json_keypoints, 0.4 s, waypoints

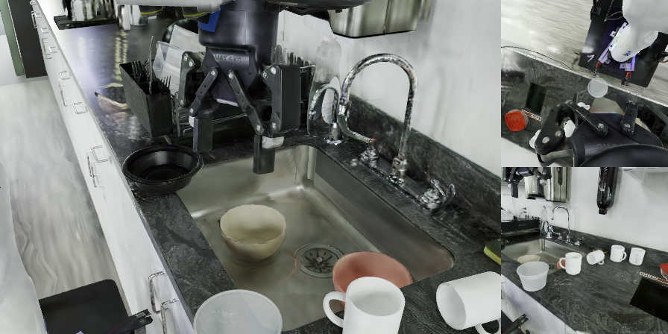R 265 -115 481, -17 -19 -97, -29 95 -13, 87. Camera 86 -514 727, 39 77 -50, 89 -45 0
{"arm": {"points": [285.6, -91.9, 597.4, 280.7, -165.2, 488.6, 249.6, -64.2, 474.3]}}

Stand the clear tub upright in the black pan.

{"arm": {"points": [287.6, -107.6, 562.1, 282.0, -166.4, 448.2, 257.9, -78.9, 440.6]}}
